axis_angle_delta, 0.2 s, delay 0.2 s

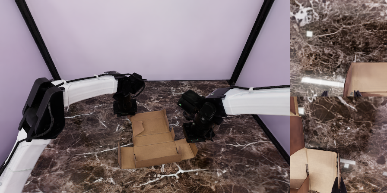R 260 -183 46, 15 6 -99, 15 -99 -3, 1. L 407 97 36, 24 4 -97, 14 -99 -1, 31. Camera -87 1 580, 76 0 -65, 0 -100 -1

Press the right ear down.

right position: 0.0 0.0 0.0; rotation: 0.52 0.65 -0.56 0.1; gripper: 0.0
left position: 0.4 -1.9 -0.7; rotation: 0.53 0.84 0.06 0.5; gripper: 3.0
